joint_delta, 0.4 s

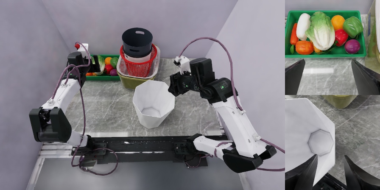R joints 25 65 84 -60 -8 -1, 243 -164 329, 62 45 -65, 54 -84 -7, 50. L joints -1 86 67 -3 0 0, 463 308 254, 93 1 -37, 1 -100 0, 89. Camera -124 6 864, 51 -2 -86, -1 -100 2

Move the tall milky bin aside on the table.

R497506420586491492499 L500500501500500500500
